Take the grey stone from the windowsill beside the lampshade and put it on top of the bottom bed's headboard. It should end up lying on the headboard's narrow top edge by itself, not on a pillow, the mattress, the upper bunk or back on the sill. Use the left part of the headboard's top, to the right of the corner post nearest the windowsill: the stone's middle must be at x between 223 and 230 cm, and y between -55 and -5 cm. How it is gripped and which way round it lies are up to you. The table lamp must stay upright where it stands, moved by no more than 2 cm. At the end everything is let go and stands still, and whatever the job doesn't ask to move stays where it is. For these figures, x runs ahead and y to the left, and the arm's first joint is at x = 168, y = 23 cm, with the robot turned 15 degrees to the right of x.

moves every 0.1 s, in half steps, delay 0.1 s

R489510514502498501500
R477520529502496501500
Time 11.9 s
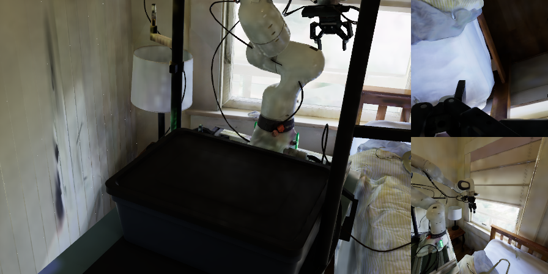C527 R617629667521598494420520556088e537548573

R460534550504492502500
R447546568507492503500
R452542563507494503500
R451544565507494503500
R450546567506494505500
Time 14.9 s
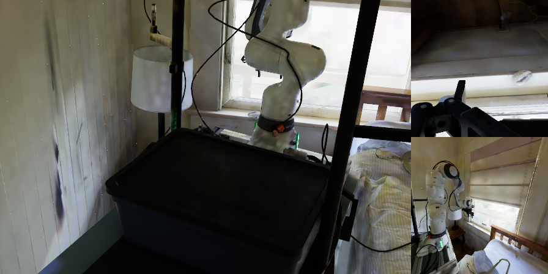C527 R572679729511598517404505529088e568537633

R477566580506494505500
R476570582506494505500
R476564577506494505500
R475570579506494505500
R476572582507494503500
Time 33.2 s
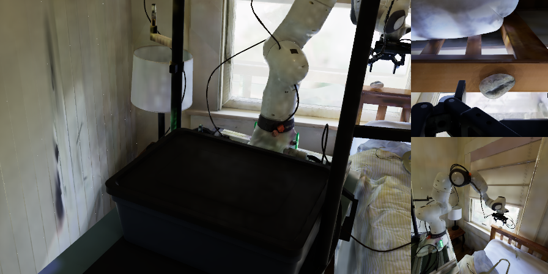C527 R685666719506597522402501522087e610549627

hold
hold
hold
hold
hold
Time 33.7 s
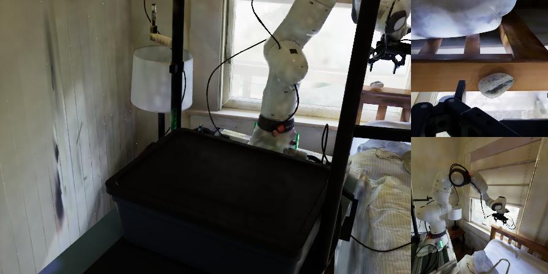C527 R685665719505597524402500522087e610549626

hold
hold
hold
hold
hold
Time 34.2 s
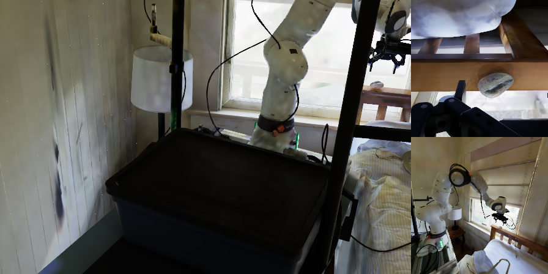C527 R685665719505597524402500522087e610549626

hold
hold
hold
hold
hold
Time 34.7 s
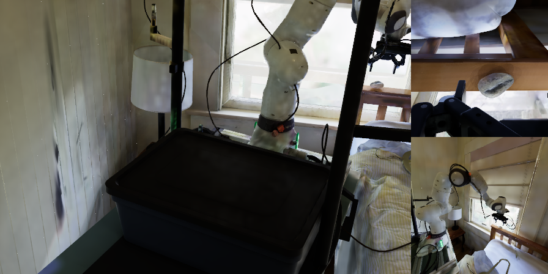C527 R685665719505597524402500522087e610549626

done
